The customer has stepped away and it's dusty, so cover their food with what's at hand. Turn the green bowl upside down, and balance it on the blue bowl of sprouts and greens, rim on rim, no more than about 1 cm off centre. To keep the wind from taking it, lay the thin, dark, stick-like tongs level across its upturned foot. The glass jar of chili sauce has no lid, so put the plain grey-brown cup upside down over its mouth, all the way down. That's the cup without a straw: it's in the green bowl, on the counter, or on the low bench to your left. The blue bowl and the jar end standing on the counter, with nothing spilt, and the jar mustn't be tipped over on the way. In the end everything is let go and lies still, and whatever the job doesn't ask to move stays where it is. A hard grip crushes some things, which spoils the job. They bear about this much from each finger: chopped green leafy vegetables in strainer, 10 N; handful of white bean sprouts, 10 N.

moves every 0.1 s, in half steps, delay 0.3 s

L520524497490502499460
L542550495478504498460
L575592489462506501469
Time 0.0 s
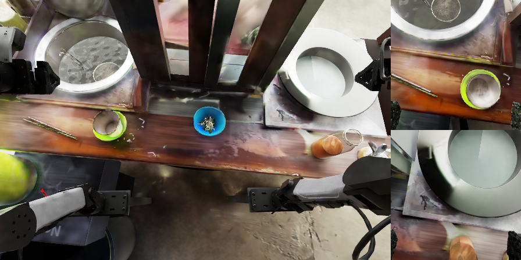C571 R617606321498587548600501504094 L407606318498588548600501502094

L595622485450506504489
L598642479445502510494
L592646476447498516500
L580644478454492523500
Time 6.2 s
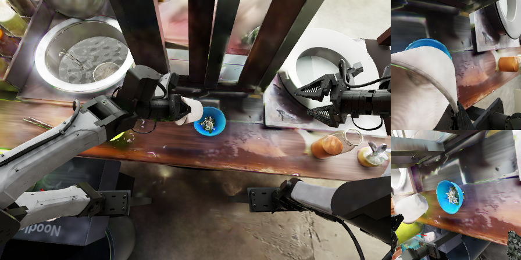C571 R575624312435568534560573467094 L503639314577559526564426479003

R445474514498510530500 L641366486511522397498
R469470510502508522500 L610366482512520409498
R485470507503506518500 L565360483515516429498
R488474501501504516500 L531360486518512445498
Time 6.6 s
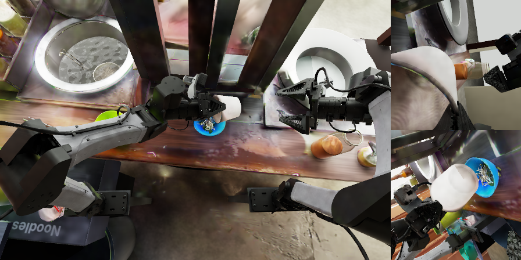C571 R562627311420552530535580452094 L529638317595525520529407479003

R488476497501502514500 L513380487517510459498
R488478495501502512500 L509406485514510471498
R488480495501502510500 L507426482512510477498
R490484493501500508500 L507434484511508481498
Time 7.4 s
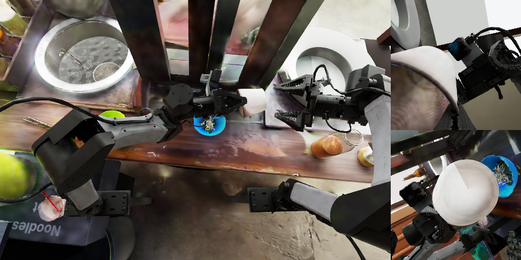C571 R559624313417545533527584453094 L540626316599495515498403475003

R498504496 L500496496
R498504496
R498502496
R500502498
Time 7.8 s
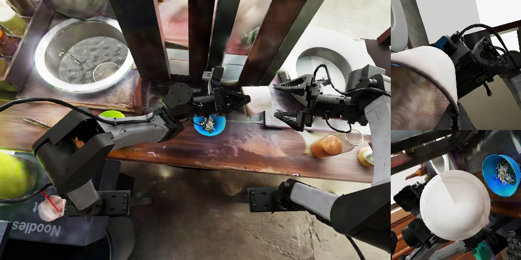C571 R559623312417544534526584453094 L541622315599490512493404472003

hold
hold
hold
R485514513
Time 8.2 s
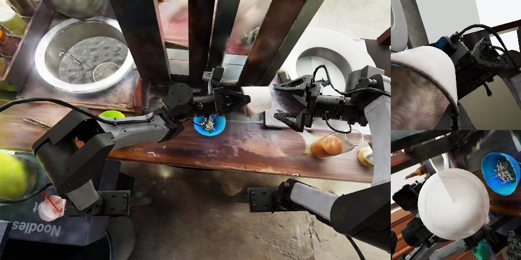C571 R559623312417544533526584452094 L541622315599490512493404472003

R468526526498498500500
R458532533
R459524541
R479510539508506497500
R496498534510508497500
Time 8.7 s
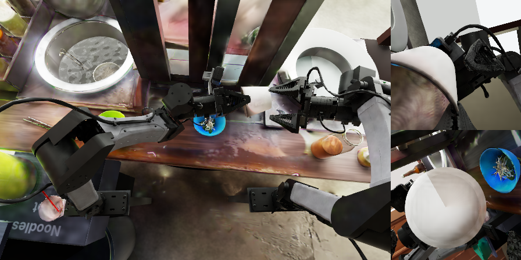C571 R555627312415544529526582450094 L541622315599490512493404472003

R508496531510508495500
R508498523508506495500 L500504502
R507498519508504495460 L500504502
R507498517508504495460 L500504502
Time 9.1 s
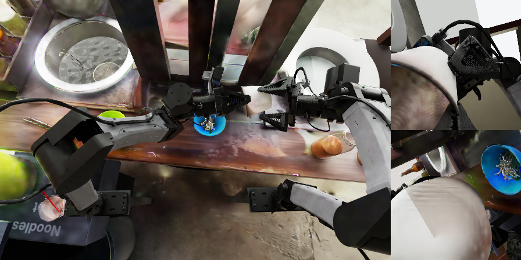C571 R550629314415544528525582449094 L541621315599489512493404472003

R507502513506504494460
R507502513504504494460 L498498504
R505502512504502494460
R505502510504502496460
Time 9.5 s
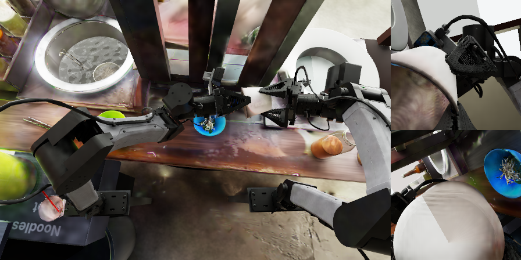C571 R550629315415543530525583450074 L541622314599490511494404472003

R505502508504502496490 L500498500498500498526
R506502506 L500498500498500498526
R504500504 L500498498498500498518
R498498496
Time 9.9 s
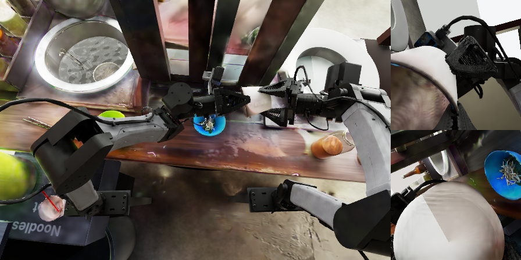C571 R550629316415543530525583451074 L541622315599490512494404472006

R496496494
R496496494
R496496494 L476508496
R496496494 L450512492
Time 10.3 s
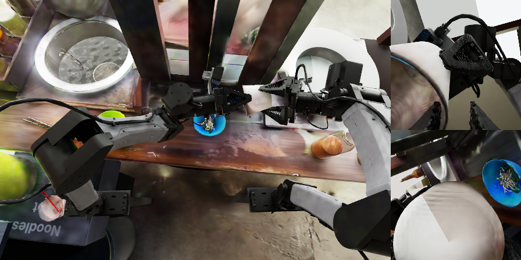C571 R551629317417545532527584452074 L541621315599489512493404472027

R517494493498502494490 L422522491499494514500
R537492493501504486490 L406524495500490526500
R561490488505512460490 L386542496500482550500
R577490485509516436490 L372572493499476574500
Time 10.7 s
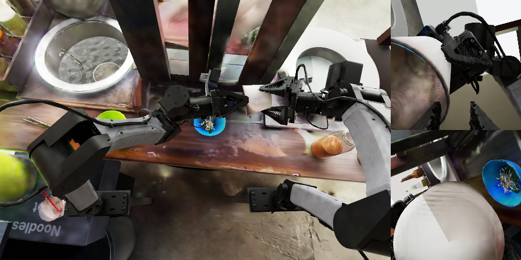C571 R551629317417545533527584452074 L537622314599490513494404473027

R590492474506518418490 L362610492495472594500
R603494467501520408490 L356642496492470608500
R615498462493520403490 L348670497488470617519
R625504457485520401490 L340680495483472623519
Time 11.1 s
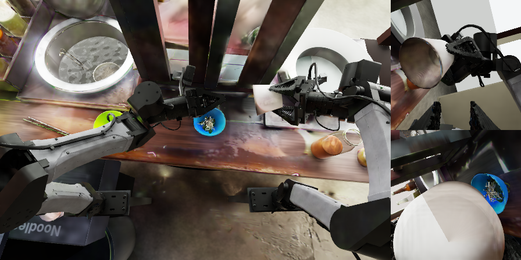C571 R560628317429557540537580452074 L519617312597503524511406468027

R636506451479520398490 L336662488481478625510
R642502448477518396490 L335632484481484621500
R644496444479516398490 L335610480480490619500
R644488444479514398490 L331604474476496619500
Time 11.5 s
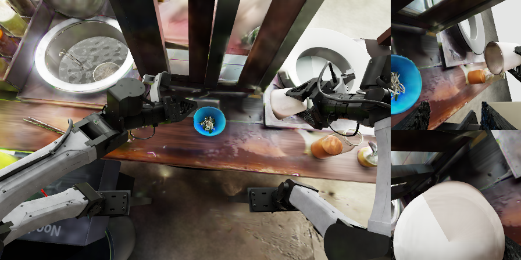C571 R574625312463581546562558447074 L498630313580545539556421474045

R624484453484512413490 L334598470468500618500
R607482463487512427490 L336600468461502620500
R574486475490508449490 L340598465455506619500
R551492488492506465490 L342586463452510617500
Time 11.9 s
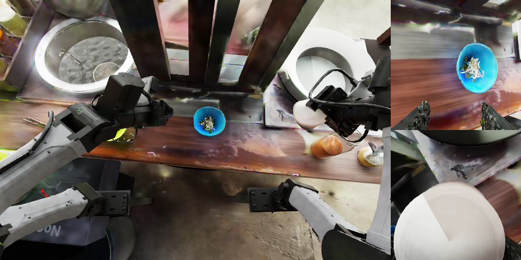C571 R591626305504592540576523439074 L479640313546578542589457482045

R536496495494504477490 L350572465450512611500
R528496498495504482490 L358562468448514607500
R524496498497502486490 L380556469456512583500
R522496500497502486490 L400552471464510562500
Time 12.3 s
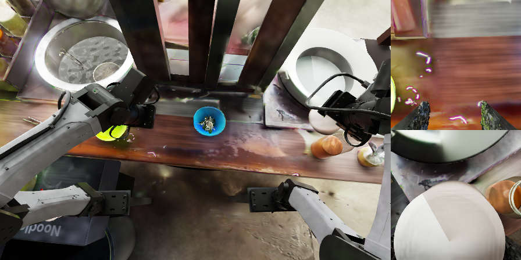C571 R599624302523590536577506436074 L461652313503596529599502484045

R518496501499502488490 L424530471473506542500
R514498503499502492490 L442522468476504532500
R510498505 L451524462476504528500
R504500506 L455524461474504526500
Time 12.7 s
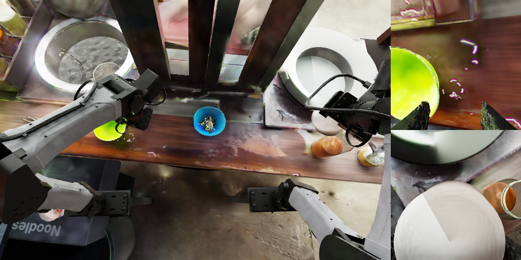C571 R601624301527590535577502436074 L450659314474595519593529479045

R502500506 L457524459474502524500
R500500506 L459524459474502524500
R500502504 L461520461475502520500
L468510468481502517500
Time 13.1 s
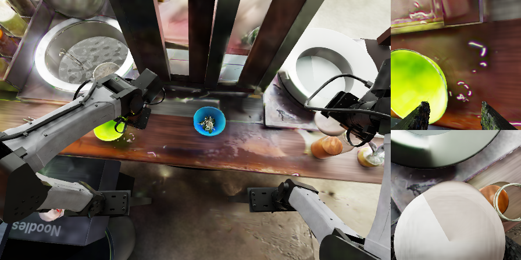C571 R602624301530589534576499435074 L448659314471594520592533479045

L478502476487500511500
L485498483491500507500
L493500487494500504500
L496500494
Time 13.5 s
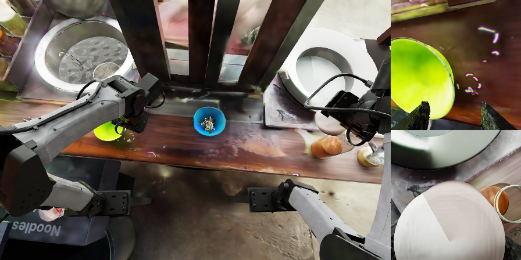C571 R602624301530589534576499435074 L445662311465593513589538475045

hold
hold
hold
hold
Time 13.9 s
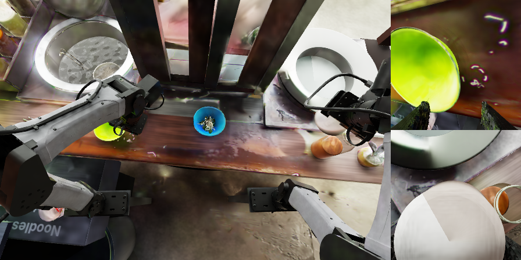C571 R602624302530589534576499435074 L443662309462592510588539474045

R519500489
R540502479
R558502470
R560502470500494500490
R558502472502488498490
R556502476502484498490
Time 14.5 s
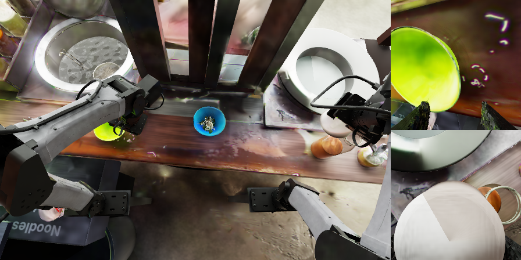C571 R608624299531589532573499432074 L443662309462592509588539474045

R543518485502482500490
R530532494502482502490
R512552505504482502490
R501560512506486502490
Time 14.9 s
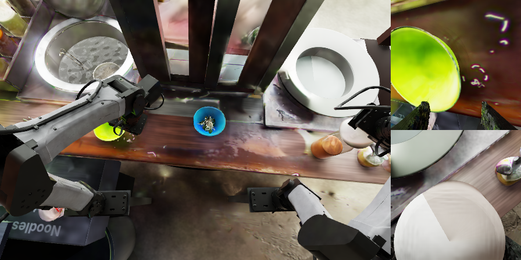C571 R620624292534589530571497430074 L443662309462592509588539474045

R495564516508490501490
R497556516510492497490
R499542516513494493490
R499536514511496493490
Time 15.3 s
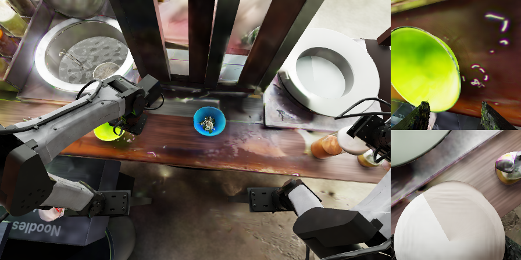C571 R623635290530591528574497433074 L443662309462592509588539474045

R499526512510496495490
R499518510508498497490
R499504508508498497490
R497496508508496497490
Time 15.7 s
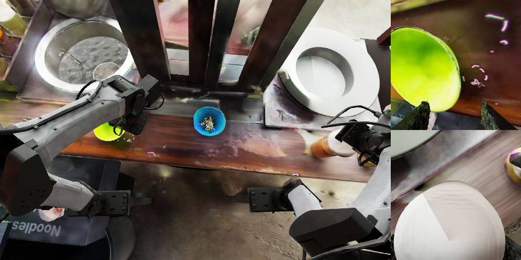C571 R623645290530591530575497434074 L443662309462592509588539474045

R496496506506498498490
R494496506506496498490
R494496506506498498490
R494496506506498498490
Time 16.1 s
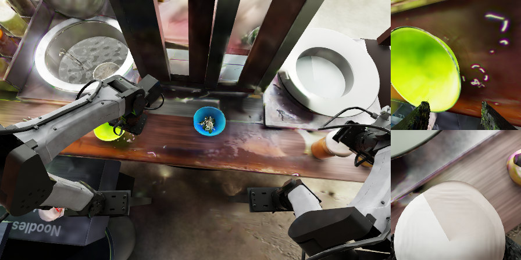C571 R623647291530590531575497434074 L443662309462592509588539474045

R496496506
R496496504
R496496504
R496496504
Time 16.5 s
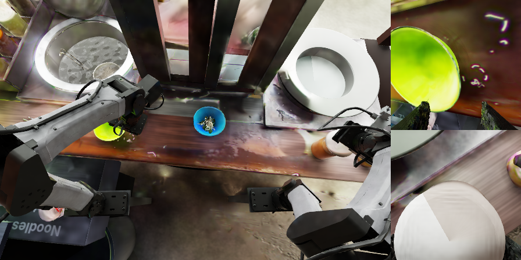C571 R623647291531590532575497434074 L443662309462592509588539474045

hold
hold
hold
R500500500500500500519
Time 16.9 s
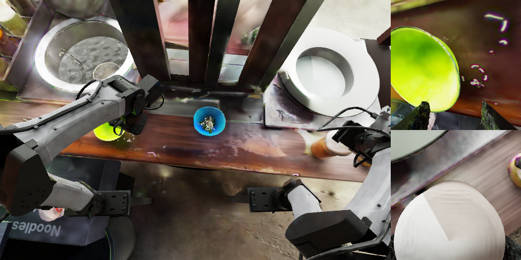C571 R622646291531589534576498435074 L443662309462592509588539474045

R500500500500500500519
R500500500500500500517
hold
hold
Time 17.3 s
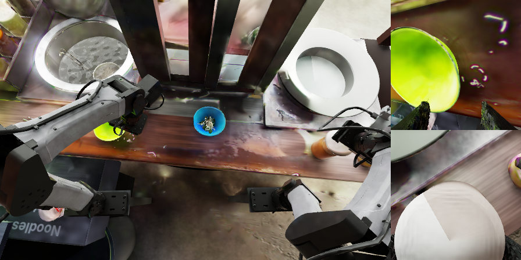C571 R622646291531589534576498435083 L443662309462592509588539474045

hold
R493480491
R485460483
R478438476
R470424472
R442422474497496514500
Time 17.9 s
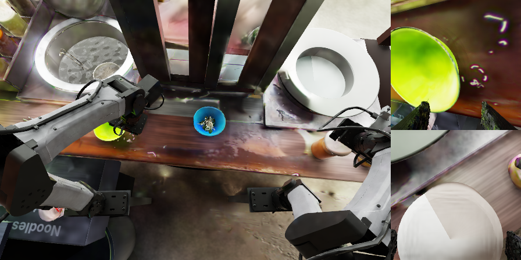C571 R622645291531589534576498435092 L443662309462592510588539474045

R415426476496494528500
R374448491496486550500
R343468505495480570500
R331500514490474587480
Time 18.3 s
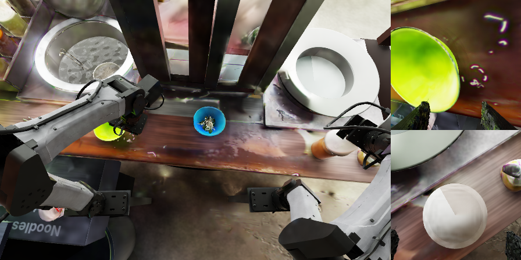C571 R619633290533587538576499435092 L443662309462592510588539474045

R332514520485474595480
R340522527481476599490
R343516531481478599500
R347508533481480597500
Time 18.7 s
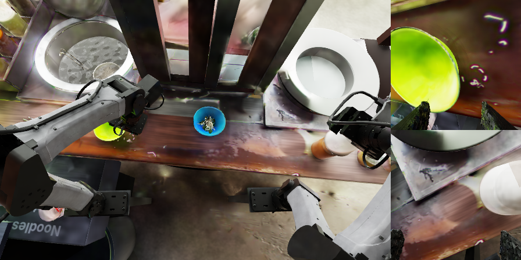C571 R600626293505590543582521447077 L443662309462592510588539474045

R347504531479480597500
R345508531471480598500
R347510531465480598500
R353508534465480592500
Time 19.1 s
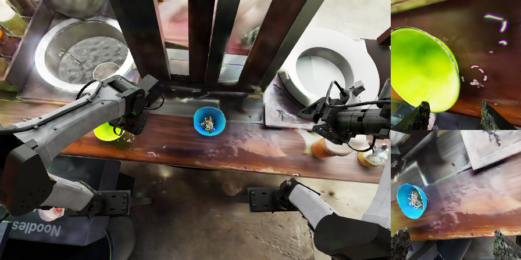C571 R579630301460585534574552458072 L443662309462592510588539474045

R359504538468482584500
R386502530476490562500
R410502522481496545500
R449496512486504527500
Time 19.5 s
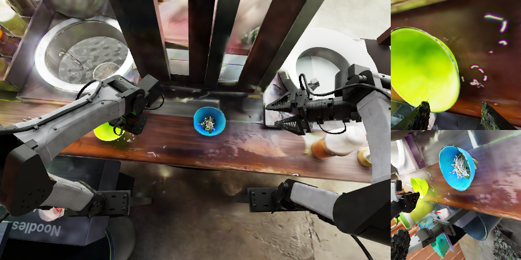C571 R557634307424563514553573458072 L443662309462592509588539474045

R473494508489506519500
R490494505489506513500
R492496497489504511500
R492496493487502509500
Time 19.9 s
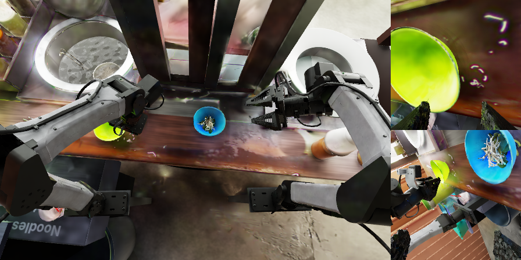C571 R544635310413549507541580457072 L443662309462592509588539474045

R495498492487500509500
R495498492489500507500
R497500492490500505500
R497504492490500503500
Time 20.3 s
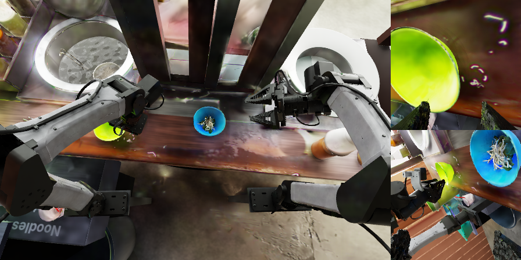C571 R543635311412546508539581456072 L443662309462592509588539474045

R499506492490500501500
R500506494492500501500
R500504494
hold
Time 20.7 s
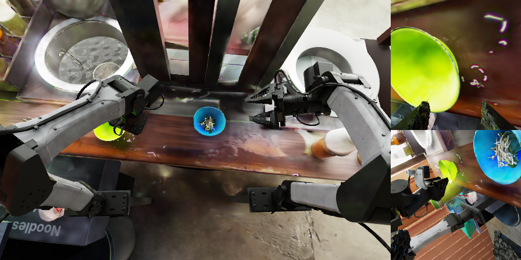C571 R543634311411544508536581454072 L443662309462592509588539474045

hold
hold
hold
hold
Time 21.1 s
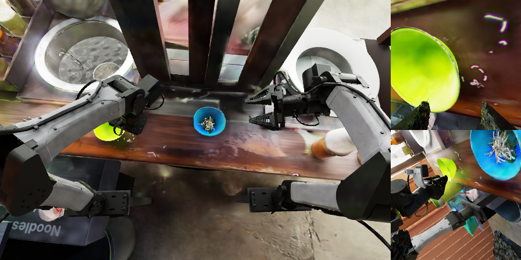C571 R543635310410544506536580451072 L443662309462592509588539474045

L494520500
L488540499
L480558499
L476566500
L479560507
L483552513
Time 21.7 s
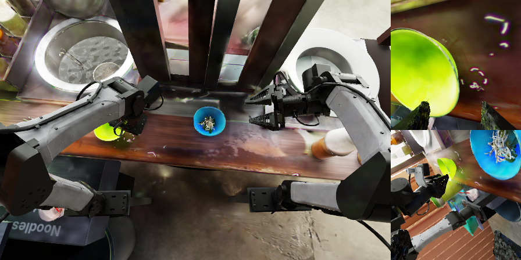C571 R543635310410544506536580451072 L442665309462592509589539474045

L491534511
L497518510
L500508506
L498506502
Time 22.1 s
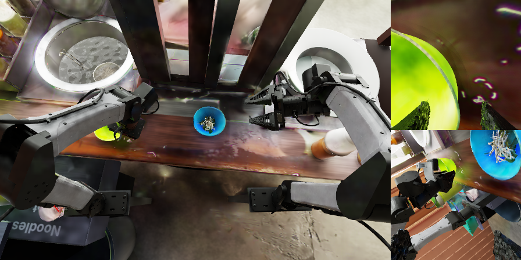C571 R543635310410544506536580451072 L438674309462592508589538474045

L496504498
L494504496
L494504496500500504460
L494502498500500502460
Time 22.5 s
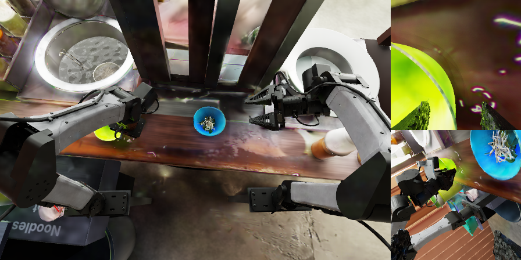C571 R543635310410544506536580451072 L439675310464593509589538474045

L496500500502500502475
L496500500502500502495
hold
hold
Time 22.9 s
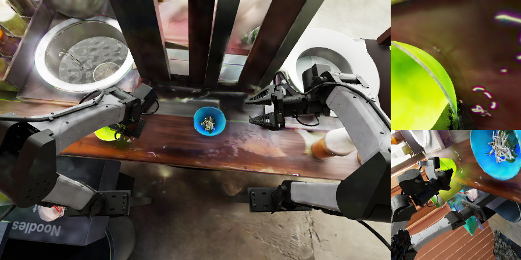C571 R543635310410544506536580451072 L438676310463593509589538474005

L500474500
L504450500502500498496
L532426500513500481496
L560404502527500464496
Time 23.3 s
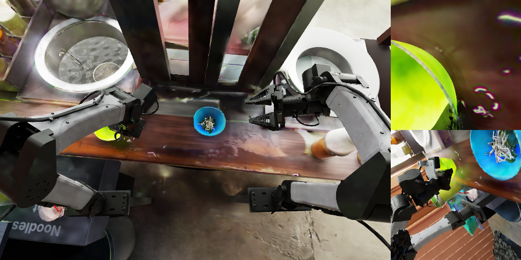C571 R543635310410544506536580451072 L438676310462592510588539474005

L598392503538500443496
L624396499541502427496
L641408496538502416496
L649418496535502408496
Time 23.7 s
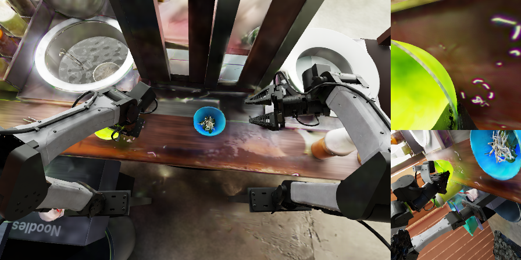C571 R543635310410544506536580451072 L441669310469594517591534476005

L659422497531504404496
L666418500527508400496
L676408504526510394496
L684396507526514390496
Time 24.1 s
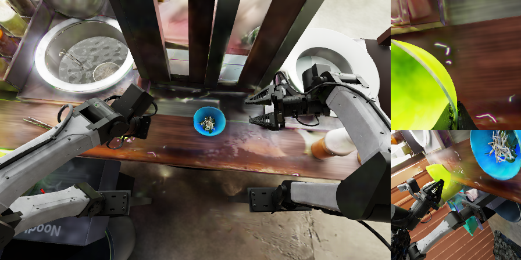C571 R543635310410544506536580451072 L458657308502594535597507477005

L690386507524516387496
L694374508522518383496
L692368506519518379496
L690368503515518379496
